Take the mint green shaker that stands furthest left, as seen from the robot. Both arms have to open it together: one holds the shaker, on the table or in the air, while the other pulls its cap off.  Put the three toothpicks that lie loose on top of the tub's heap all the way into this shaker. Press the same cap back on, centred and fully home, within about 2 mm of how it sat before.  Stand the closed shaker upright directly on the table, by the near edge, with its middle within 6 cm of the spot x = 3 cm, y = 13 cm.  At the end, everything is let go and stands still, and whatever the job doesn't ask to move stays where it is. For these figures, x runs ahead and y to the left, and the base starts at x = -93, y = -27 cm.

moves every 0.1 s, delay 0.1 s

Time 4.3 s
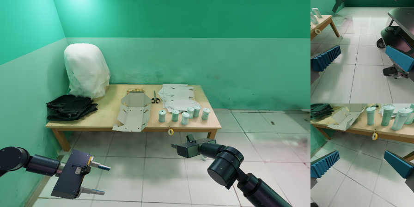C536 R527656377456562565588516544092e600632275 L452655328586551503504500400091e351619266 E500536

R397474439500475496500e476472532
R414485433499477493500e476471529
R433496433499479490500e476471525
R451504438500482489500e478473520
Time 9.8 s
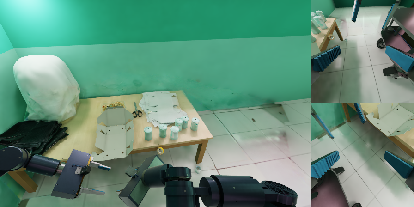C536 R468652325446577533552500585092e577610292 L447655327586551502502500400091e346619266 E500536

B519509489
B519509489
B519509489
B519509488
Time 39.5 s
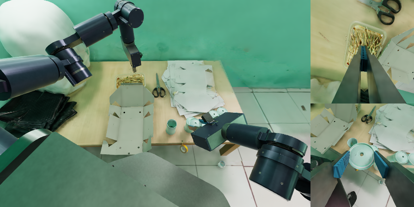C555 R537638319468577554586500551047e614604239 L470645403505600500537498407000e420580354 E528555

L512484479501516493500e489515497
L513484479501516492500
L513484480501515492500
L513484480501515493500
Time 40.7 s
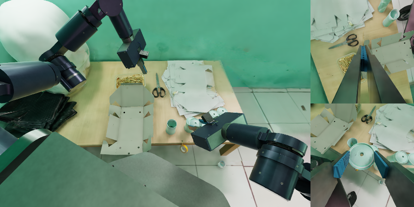C555 R537638319468577554586500551047e614604239 L486625380533594491474500403000e412587353 E528555

hold
hold
L505505495499502498500e500506498
L519519480497506494500e502520492
L535534461495509488500e502538483
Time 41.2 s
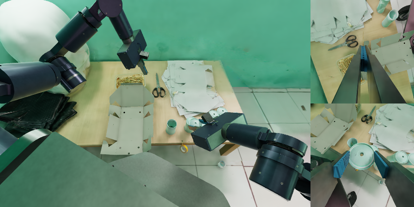C555 R537638319468577554586500551047e614604239 L488627378535593489471499404000e412590351 E528555

L546542443492511483500e502553472
L549541431490510479500e500560462
L547534427489508477500e496560454
L540523430489504477500e494554450
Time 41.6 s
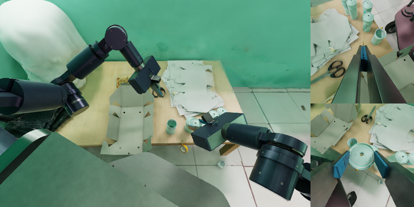C555 R537638319468577554586500551047e614604239 L507643353556579473457499410001e412610339 E528555

L531513440490501479500e492545451
L521506456492499483500e493533459
L511502475495499490500e495519474
L504501490498500497500e499507490
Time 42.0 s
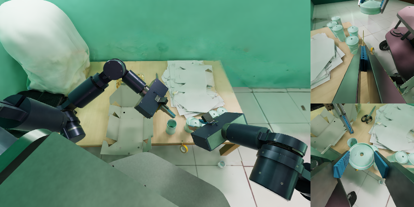C555 R537638319467577554586500551047e614604239 L519647331574557463455500411000e409626322 E528555

L501500498
hold
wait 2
L500512500e498503495
L500534500e497507489
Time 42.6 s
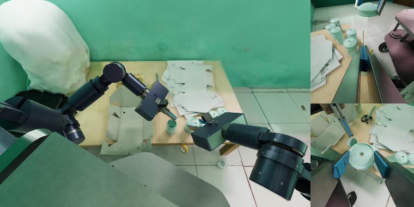C555 R537638319468577554586500551047e614604239 L520648330575555462455500411001e409628320 E528555

L499539500e496508488
L499520499e498504493
L500504499
hold
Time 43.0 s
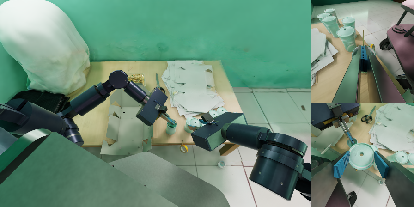C555 R537638319468577554586500551047e614604239 L519659330575555462455500411000e409630317 E528555

hold
hold
L500500500500500500514
L500501501500500500508
hold
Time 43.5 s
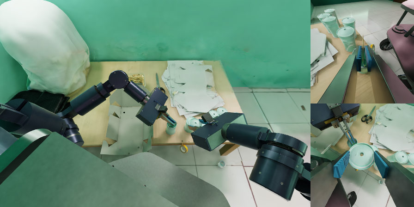C555 R537638319468577554586500551047e614604239 L519659330575555462455500411008e409630317 E528555

hold
hold
hold
hold
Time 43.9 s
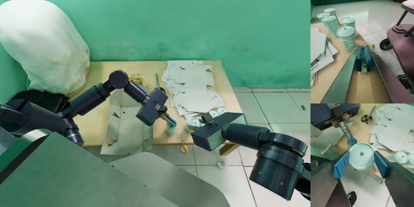C555 R537638319468577554586500551047e614604239 L519659330575555462455500411007e409630317 E528555

L500497500
L500493500
L500491500499499498539
L500490500499499497539
L500493499499500498540
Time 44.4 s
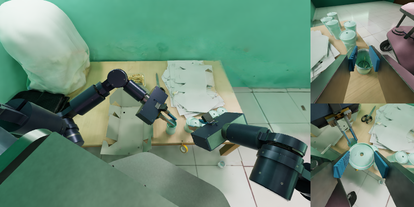C555 R537638319468577554586500551047e614604239 L520655330576553463455500410034e409630317 E528555

L500496500499500499523
L500498500499500499509
hold
hold
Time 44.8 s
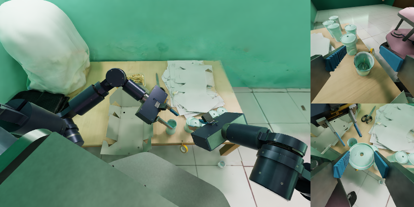C555 R537638319468577554586500551047e614604239 L520654330577551462456500410067e408630316 E528555

hold
L500510501e500501498
L500532502e501504494
L499549501e501505491
L498541499e501504492
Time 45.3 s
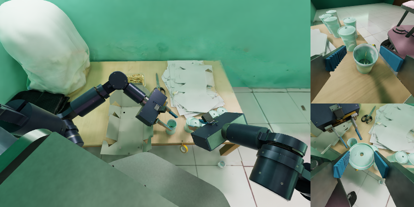C555 R537638319468577554586500551047e614604239 L519663331577552462455501411068e408631315 E528555

L498518499e501502497
L499503499
L500500500
hold
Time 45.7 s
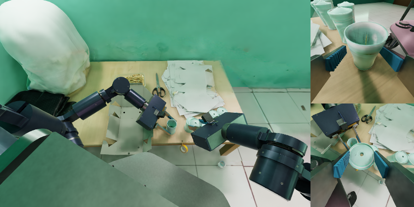C555 R537638319468577554586500551047e614604239 L519670330577551462455500411068e408632313 E528555

hold
L500500500500500501460
L500500500500500501460
L500500500501500500460
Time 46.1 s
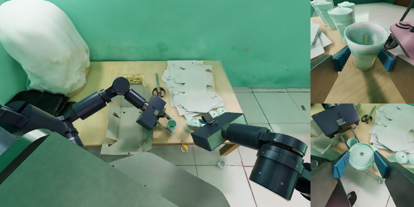C555 R537638319468577554586500551047e614604239 L519670330577551462456499410046e408632313 E528555

L500500500500500500460
L500500500500500500460
L500500500500500500460
hold
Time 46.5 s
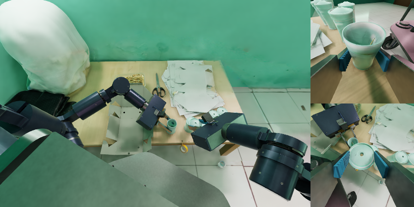C555 R537638319468577554586500551047e614604239 L519670330577552462456500410042e408632313 E528555

hold
hold
hold
R495505504e495501502
R483517513499500501490e484502506
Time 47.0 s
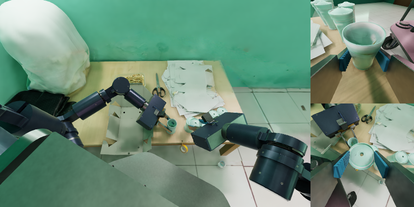C555 R536638319468577554586500551047e612604240 L519670330577552462456500410042e408632313 E528555

R469529521e471504510
R461536525e462504511
R461536525e460503510
R467529520e465501508
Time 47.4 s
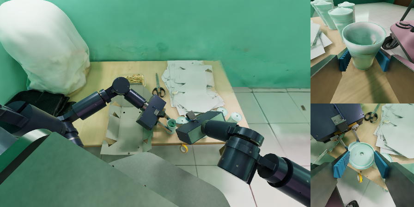C555 R524651328467578554586501551047e602606243 L519670330577552462456500410042e408632313 E528555

R479518512501500499490e477500505
R491506504e490500502
R498501501
hold
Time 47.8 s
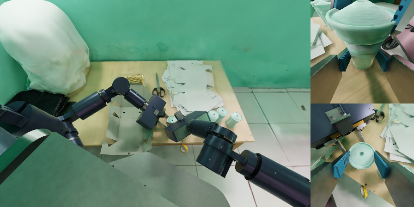C555 R517657332468578554586500551047e593606245 L519670330577552462456500410042e408632313 E528555

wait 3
R500501498
R501503496
R501504498
R501505500
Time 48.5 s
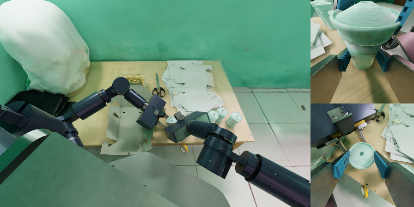C555 R516657332467577554586500551047e593606244 L519670330577552462456500410042e408632313 E528555

R500505500
R500504500
R500503500
R500502500e504497502
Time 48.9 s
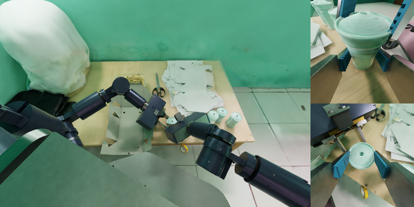C555 R517659332468577555586500551047e593607244 L519670330577552462456500410042e408632313 E528555

R500503500e504496502
R501502500
R500502500
R500503500
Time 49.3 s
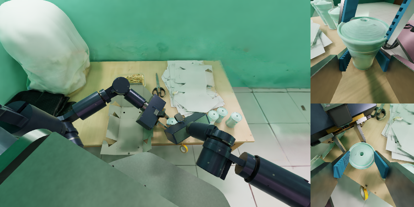C555 R517660332468577555586500551047e594606244 L519670330577552462456500410042e408632313 E528555

R500503500
R500502500
R500502500
R500503500
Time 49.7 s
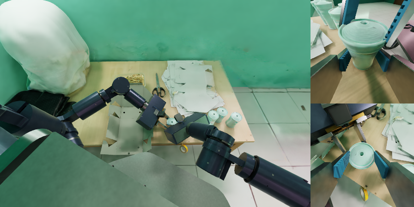C555 R517661332468577555586499551047e594607244 L519670331577552462456500410042e408632313 E528555

R500503500
R500502500
R500503500
R500503500
